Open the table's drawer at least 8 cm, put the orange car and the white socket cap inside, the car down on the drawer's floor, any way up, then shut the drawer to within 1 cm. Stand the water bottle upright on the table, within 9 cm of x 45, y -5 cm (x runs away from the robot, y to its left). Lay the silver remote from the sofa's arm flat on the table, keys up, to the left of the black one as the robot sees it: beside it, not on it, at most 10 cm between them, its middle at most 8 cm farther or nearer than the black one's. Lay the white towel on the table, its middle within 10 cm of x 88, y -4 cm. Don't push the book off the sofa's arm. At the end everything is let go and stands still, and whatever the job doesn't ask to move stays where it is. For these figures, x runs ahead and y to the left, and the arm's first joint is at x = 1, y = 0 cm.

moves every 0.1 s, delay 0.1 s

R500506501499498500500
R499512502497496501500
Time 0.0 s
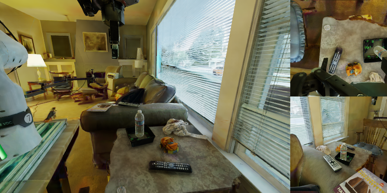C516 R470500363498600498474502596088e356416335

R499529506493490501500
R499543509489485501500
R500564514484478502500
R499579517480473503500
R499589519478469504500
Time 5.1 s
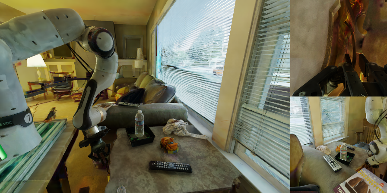C516 R443645388545584468413532462021e441478394

R500509500
R500506500
R500503500500500501480
R500501500500500501480
R498500500500500502483
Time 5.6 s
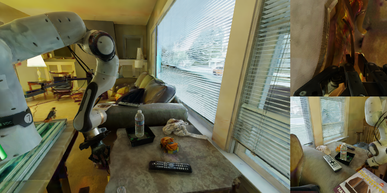C516 R443648388545583468413532462013e442481395

R492500499500500504492
R485500498501500508492
R478500497501500511492
R467500496501500517492
R459500496501500521492
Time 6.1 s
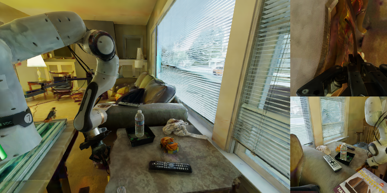C516 R442648388543585469413531463008e442480394

R453500495502499525492
R450499495502499526492
R449499495501499527492
R448498495501499526492
R450498495501499525492
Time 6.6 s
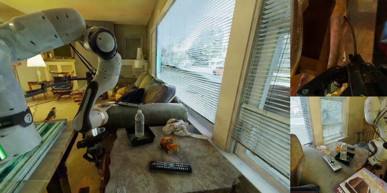C516 R430648387522593471407511464008e446479389

R451497496501499524492
R455497496501499522492
R458497497501499520492
R465497497501499517492
R470496498501499515492
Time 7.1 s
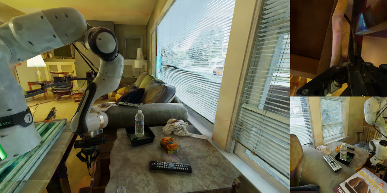C516 R418648385501596472407491464008e449480384

R477496499501499512492
R482496499501499509492
R486496500501499507492
R487496500501499506492
R488496500501499506492
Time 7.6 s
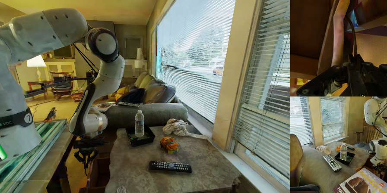C516 R414648385495596472408485464008e451481382

R488496500501499506492
R490496500501499505492
R493496500501499503492
R493496501
R493496501
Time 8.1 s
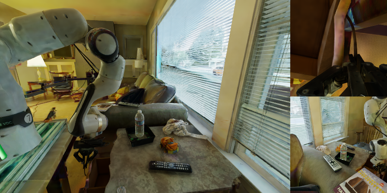C516 R413648385492596472409482464008e451482381

R494496500
R494496500
R494496500
R494496500
R494496500
R494496500
R494496500
R494496500501499501514
R494497500501499501509
R494495501501500501510
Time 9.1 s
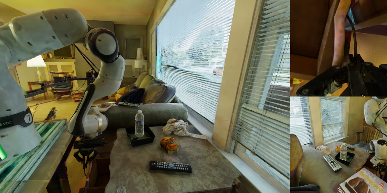C516 R412648385491596472409481463013e451482381

R498494503
R501489505
R502483506
R504467511
R507451515
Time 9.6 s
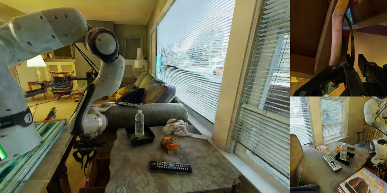C516 R412647385490596473410480462018e451480381

R521440506496499496507
R539435495492497492507
R568442475488499485510
R585449460485501481505
R587459450489514479507
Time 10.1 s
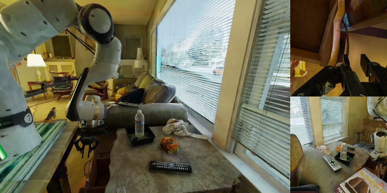C516 R417630386491595469410479462028e447463378

R584467446495526478500
R574475448501535478505
R565481454506540478500
R558485460509542479500
R556487464511543479500
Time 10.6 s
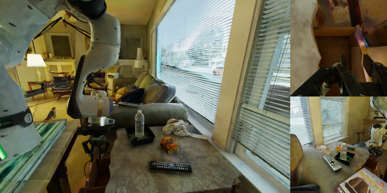C516 R439621368499595468400497495035e446450366

R557488465511543479504
R560488465511543479500
R563489464511544479505
R564489464511544478500
R564490465511543478500
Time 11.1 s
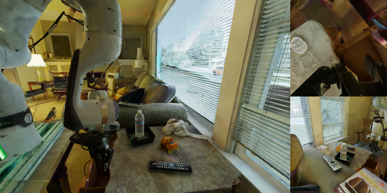C516 R451617355503598481412512546040e448447347

R564490465510543479500
R561491467508538480500
R558491469506533481500
R551493475503525484500
R545494480501519486500
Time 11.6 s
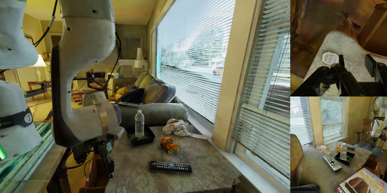C516 R462615345512599492445513582041e446447326

R539496486499512488500
R536497489498507490500
R534498490497505491500
R533498489496504491500
R532498488496504491500
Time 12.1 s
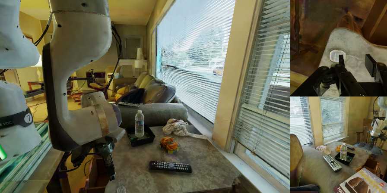C516 R465614344514599494454513588041e444447321

R531499488496504492500
R526498490497503493500
R518499493498502495500
R509499497
R502500499
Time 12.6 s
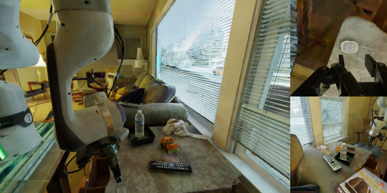C516 R473614341521597490458519589041e444447321

hold
R497500500
R497500500
R497500500
R497500500
R497500500
R498500500
hold
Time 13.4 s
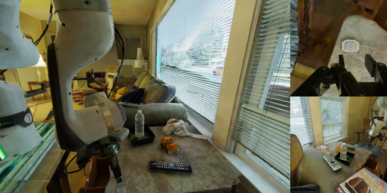C516 R473614341522597490458519589041e444447321

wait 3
R501503499
R502506499
R503515499
R505524499500499501500
R507535499
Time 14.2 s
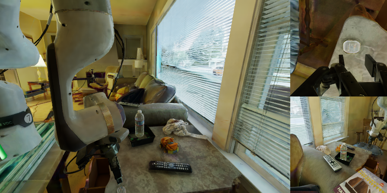C516 R473614340523597488458520588041e445447321

R509544499
R508542499
R506536500
R503526500
R503517500
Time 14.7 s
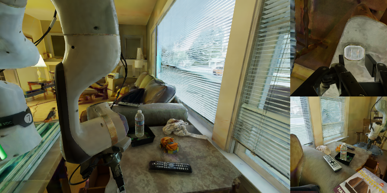C516 R475624339522597488457521588041e449456318

R502511500
R502508500
R502507501501499501460
R501507501501499501460
R500507501501499501462
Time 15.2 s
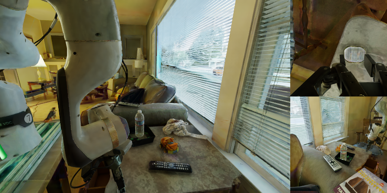C516 R476626339522597488458520588033e450458318

R499506501501499501472
R499504501501499501482
R499503501501499501486
R499503501501499501486
R499503501501500501486
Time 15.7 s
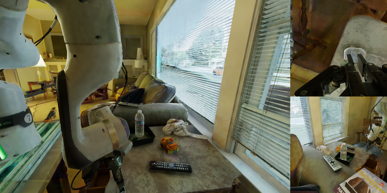C516 R476627339522597489457520588014e451459317

R499503501
R499503501
R499503501
R499503501
R499503501
R499503501
R499503501
R499503501
R499503501
R499503501
R499503501
R499503501
R499503501
R499503501
R499503501
R499503501
R499503501
R499499501
R499496501
R499485501
R499475501
R486468511497505501490
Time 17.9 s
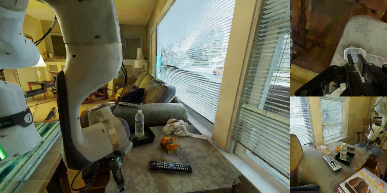C516 R476627340521597490456519588014e451459317

R474461521493510502490
R456465534488515502490
R445472542484517502490
R438479545481519501490
R436483543481520501490
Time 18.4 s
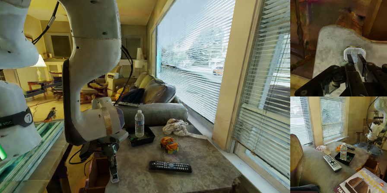C516 R464622352513597482469522592014e450454326

R445485534483518500490
R453487525485516500490
R467490512488513499490
R476492503490510499490
R485493495493507499490
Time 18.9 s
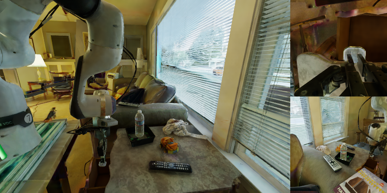C516 R447620368505594465485535592014e452453344

R491493492494505499490
R495493491495504498490
R496493491495503498490
R497493492496503498490
R497493492496503498490
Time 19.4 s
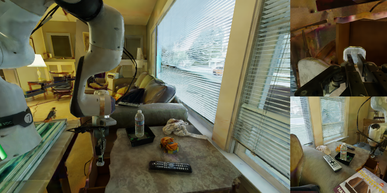C516 R445620368503593463488537592014e452454345

R497493494497502498490
R497493496497501498490
R498493497
R500494499
R502494499
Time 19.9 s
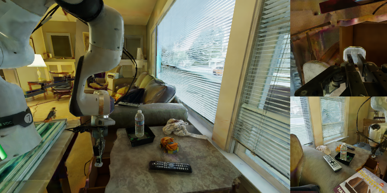C516 R443620367503591460491541591014e452454346

R503496499
R502497498
hold
hold
hold
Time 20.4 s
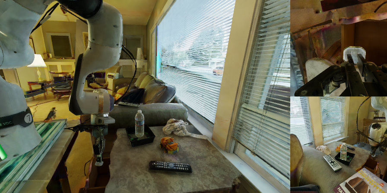C516 R444618366505591459491541591014e451452347

R500502500
R500502500
R500502500
R500502500
R500502500
R500502500
R500502500
R500502501
R500502501
R500502501
R500506501
R499511501
R498523501502500501490
R497535501
R497551501503499501490
R495564502503500501490
